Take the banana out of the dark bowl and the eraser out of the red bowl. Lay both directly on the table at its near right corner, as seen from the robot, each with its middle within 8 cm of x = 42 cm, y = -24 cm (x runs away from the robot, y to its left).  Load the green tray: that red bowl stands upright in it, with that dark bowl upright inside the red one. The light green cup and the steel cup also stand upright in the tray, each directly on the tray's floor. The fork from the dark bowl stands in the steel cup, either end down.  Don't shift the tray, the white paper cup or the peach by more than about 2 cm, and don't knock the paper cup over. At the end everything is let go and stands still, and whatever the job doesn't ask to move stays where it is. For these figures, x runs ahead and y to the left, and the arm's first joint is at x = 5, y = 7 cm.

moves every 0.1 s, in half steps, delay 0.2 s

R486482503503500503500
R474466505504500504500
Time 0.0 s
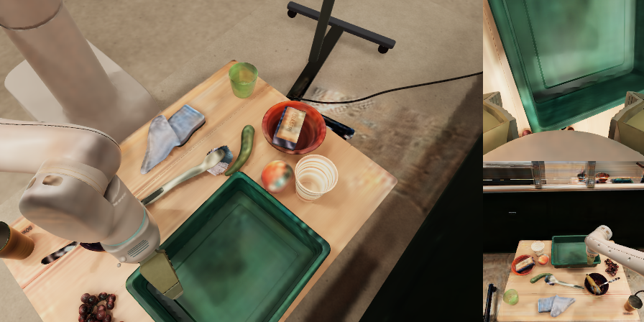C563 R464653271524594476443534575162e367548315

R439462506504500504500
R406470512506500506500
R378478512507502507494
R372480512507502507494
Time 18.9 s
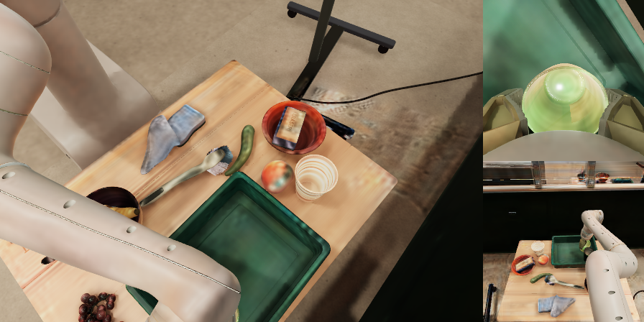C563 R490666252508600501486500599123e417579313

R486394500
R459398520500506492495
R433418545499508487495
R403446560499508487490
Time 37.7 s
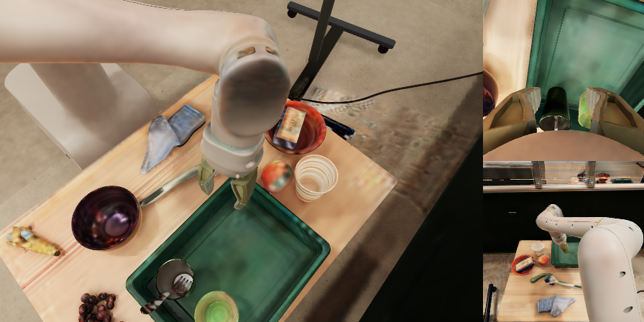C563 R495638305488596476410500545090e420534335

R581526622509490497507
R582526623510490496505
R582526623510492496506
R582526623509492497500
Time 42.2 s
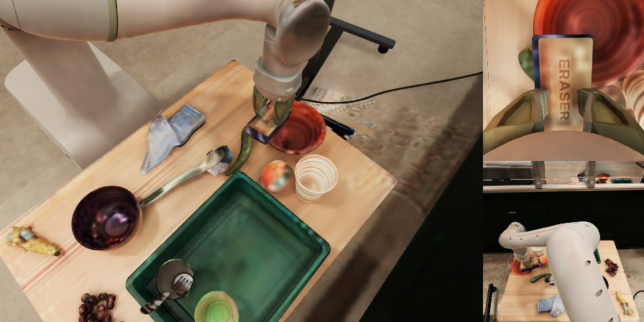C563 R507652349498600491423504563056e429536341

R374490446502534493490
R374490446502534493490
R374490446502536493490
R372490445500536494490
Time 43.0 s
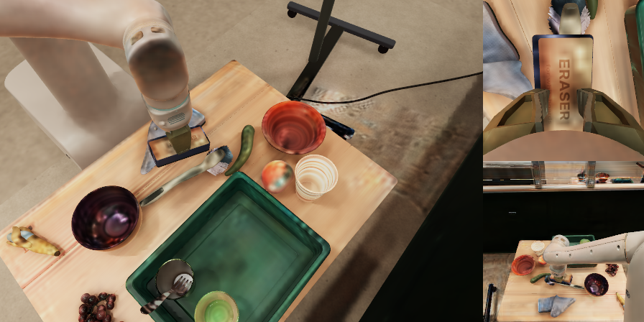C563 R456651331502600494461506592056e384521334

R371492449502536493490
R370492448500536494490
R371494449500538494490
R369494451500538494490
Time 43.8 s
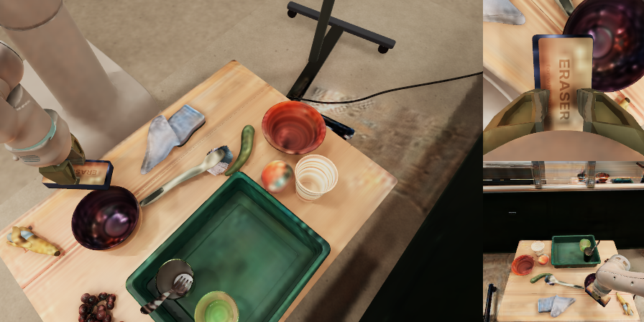C563 R410649313507600494507505600056e346514343

R409560468502542496490
R447580485504532496490e481540463
R470588495504524496490e498548449
R491584503503514497490
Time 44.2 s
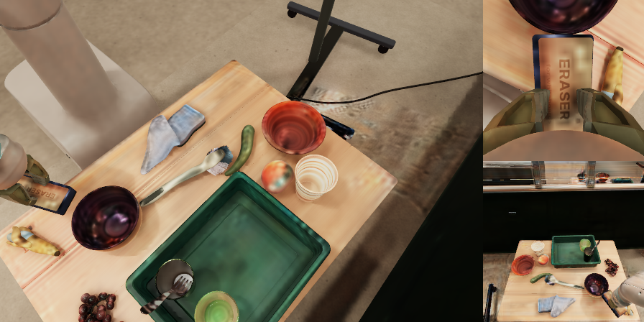C563 R392661306510599492534504594056e338518342

R494576506
R500562506
R500554506
R498540504
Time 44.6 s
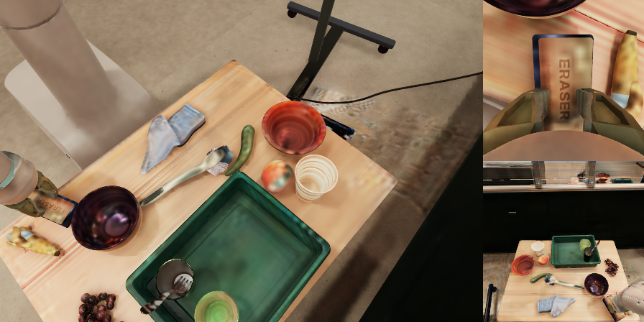C563 R391673306510599492537504593056e339524335

R500530506
R500516503
R500508503
R501506501
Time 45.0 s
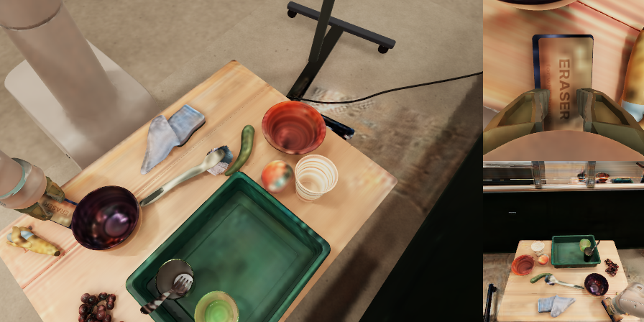C563 R391678306510599492537504593056e341528331

R501506501
R501506501
hold
hold
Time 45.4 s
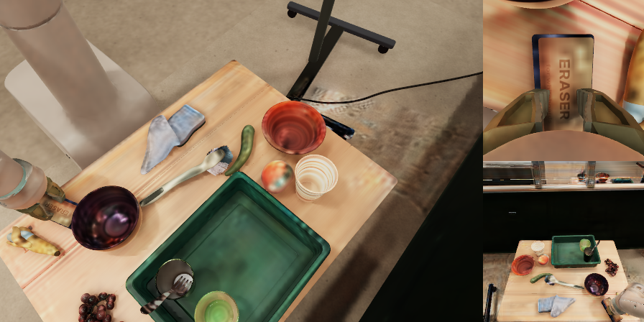C563 R391679307510599492538503593056e341528331

hold
R501500501500500500540
R501500501500500500540
R500500500500500500535
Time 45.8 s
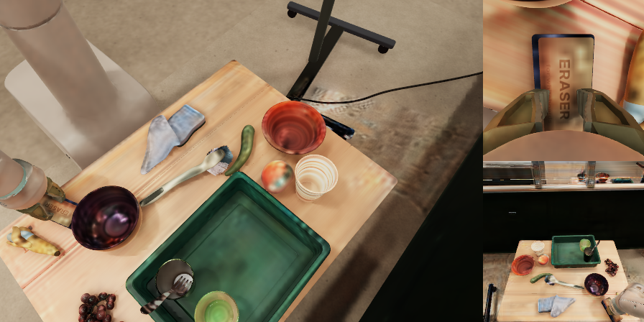C563 R391679307510599492538504593062e341528331

R500498500500500500515
hold
hold
hold
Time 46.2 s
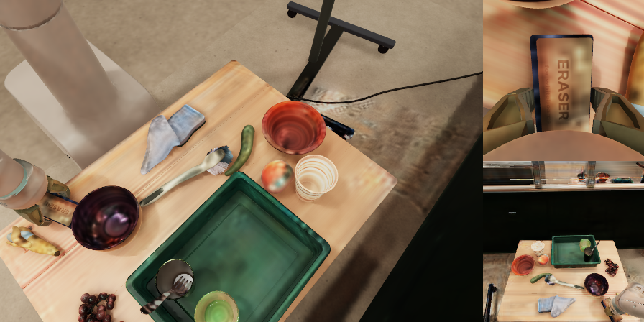C563 R391679307510599492538503593097e341528332

R499474501
R494448503500496500500
R508414509493492501500
R521394519489488503500
R560404534486484503500
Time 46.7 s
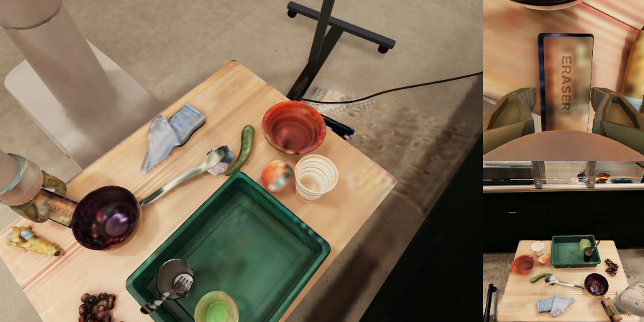C563 R391670309509599492535504594097e341523337

R590424544484484504500
R616456558487482504500
R623478559491482503500
R625494563491482503494
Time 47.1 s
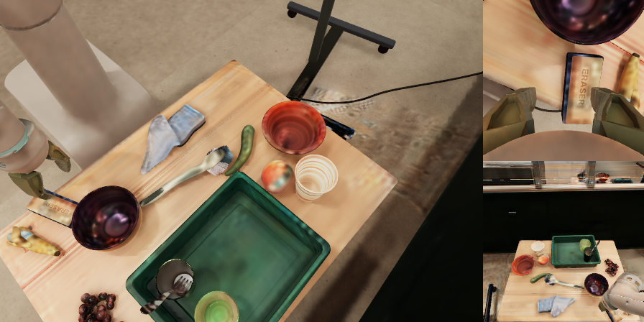C563 R409655319507598484525514596097e348514344

R625500563491484503494
R626506568493484504494
R627506566493484504500e610532461
R629506568493484501500e614536466
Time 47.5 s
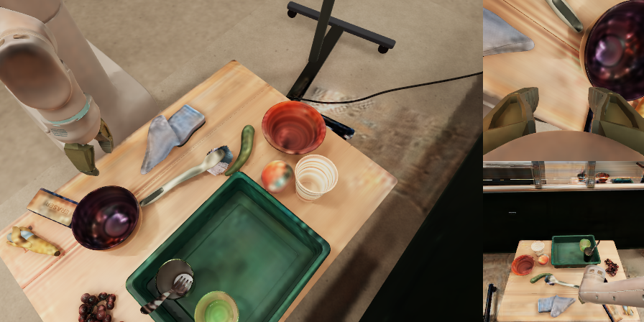C563 R429655328506597478517520596091e364516340

R626508571494486503500
R624506569493484504500
R627506572494484503500
R626508571494484503494
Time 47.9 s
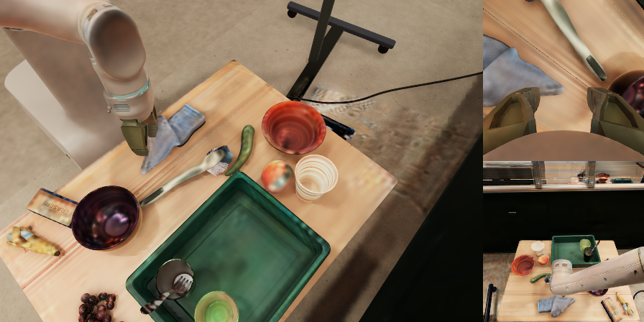C563 R457655342507596473507527596089e389523335

R623508568493486504494
R622508569493486504495
R623508570491486503500
R622510569491486503500
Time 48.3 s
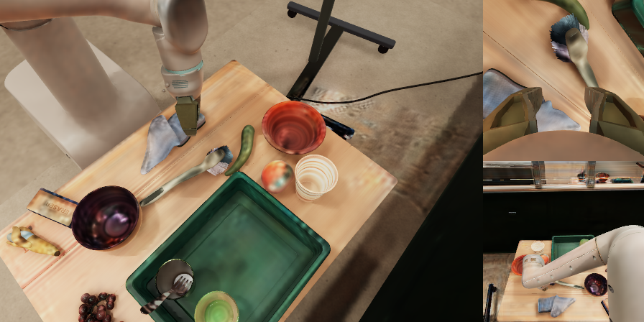C563 R478655352507595469499532595083e411529337

R620510570493486504500e619548541
R619510569493486504495e614550546
R619510569493488504495
R616510566493488504500
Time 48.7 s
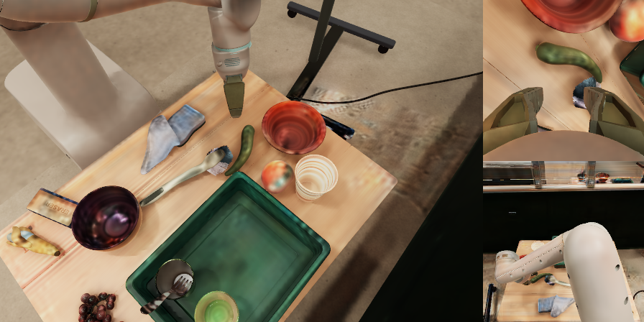C563 R502656365509593464489537592080e433536345

R612510565493488504500
R585512551493490504500
R564512541494492503500
R534508520
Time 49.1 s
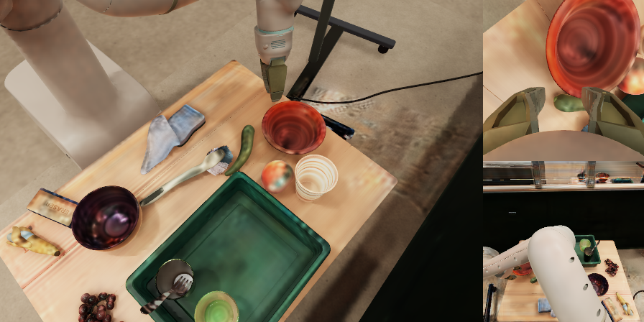C563 R523657376509591460482541589078e450544356

R513506507
R502502496
R502500496
hold
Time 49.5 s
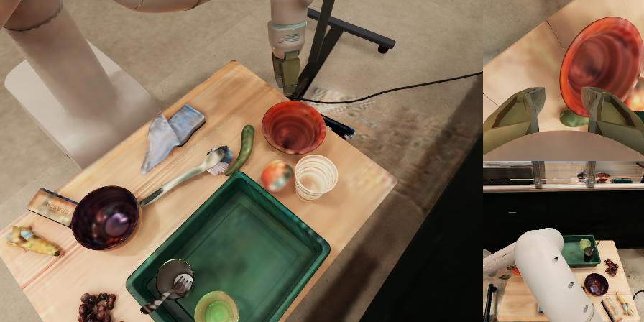C563 R528658378509591459480542588078e456547360

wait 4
R503520492
R503538483
R502548479
R502546479
R502536482
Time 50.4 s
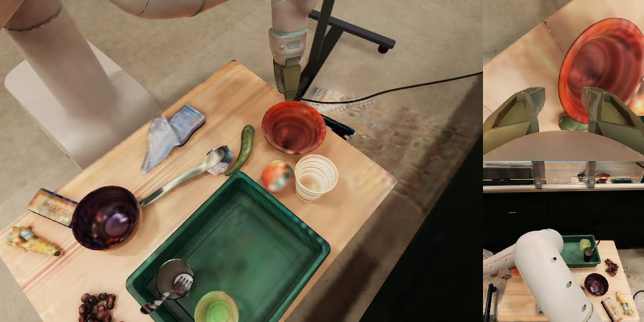C563 R529664375510590458480543588078e457550360

R500528486
R500516492500500500460
R499508496500500500460
R501502499500500500460
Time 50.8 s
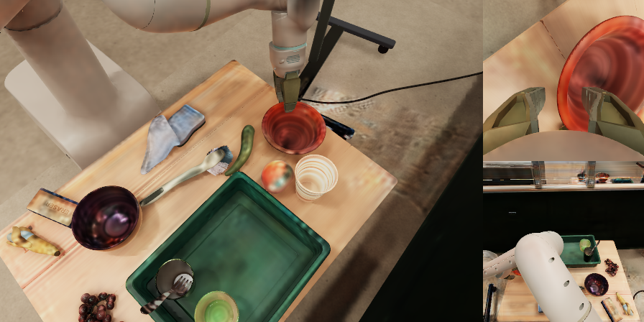C563 R529669373509590458479543588063e458552359

R501502499500500500460
R500500500501500499469
R500500500501500499487
R499500501500500500487
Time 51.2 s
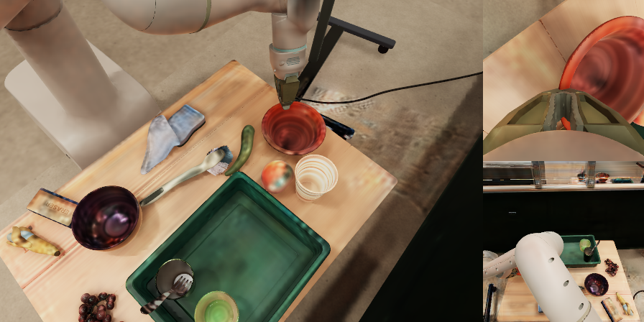C563 R529669373510590458479543588014e458553359

R499500501500500500487
hold
R499482501
R499462501
R503426497
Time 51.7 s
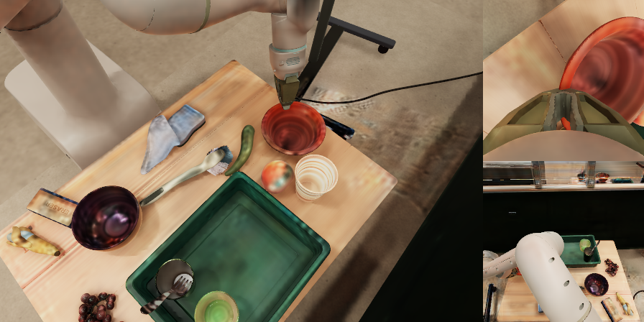C563 R529668373509590458479543588014e457550358

R503404494500498500490
R500386483500496497490
R496376473500496497490
R486380447499496499490
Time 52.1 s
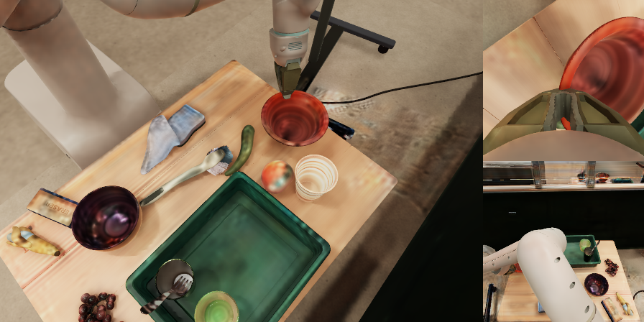C563 R528653373510591459477542588013e451544357

R482390432500496497490
R472414407499496496490
R465432395497496497490e419448467
R459456385e423460466
